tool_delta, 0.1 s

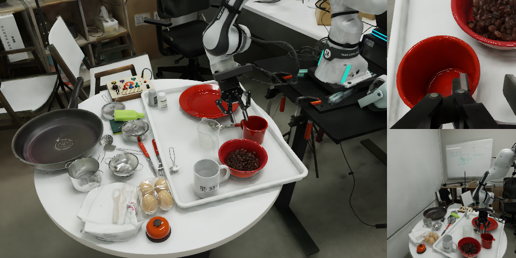R 165 718 927, 29 72 -63, -96 18 -23, 39. Camera 812, 0 63 77, 100 0 0

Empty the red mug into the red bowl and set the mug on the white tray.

R531483428501502500540
